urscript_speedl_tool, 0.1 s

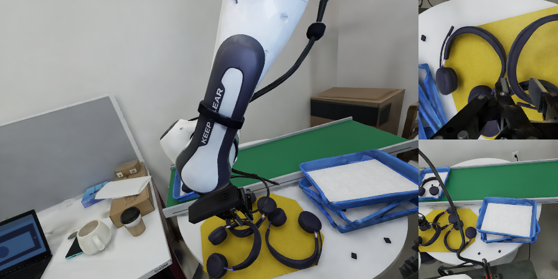R -4 445 390, 36 93 -3, -93 36 12, 30. Camera 599, -10 40 91, 97 24 0

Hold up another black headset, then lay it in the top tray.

speedl(in_tool([-0.003, 0.005, 0.103, 0.00, 0.02, -0.01]), a=5)
rq_move(143)
